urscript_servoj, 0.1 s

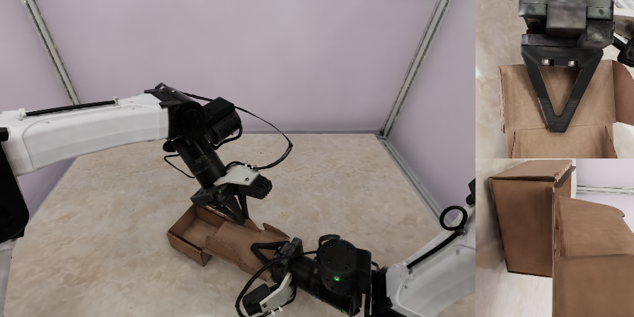R joints 68 104 23 67 15 -89, 196 -36 95, 59 77 -25, 12 22 97, 1. L joints -48 120 109 -68 39 71, 221 -2 172, -37 -53 -76, -83 55 2, 7. Camera -86 4 580, 76 0 -65, 0 -100 0
servoj([1.1830, 1.8201, 0.3994, 1.1619, 0.2587, -1.5492]) # right
rq_move(252) # right
servoj([-0.8399, 2.1020, 1.9110, -1.1852, 0.6760, 1.2438]) # left
rq_move(237) # left

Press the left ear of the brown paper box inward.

rq_move(255) # right
servoj([-0.9185, 2.1849, 1.9908, -1.1028, 0.6052, 1.0981]) # left
rq_move(255) # left
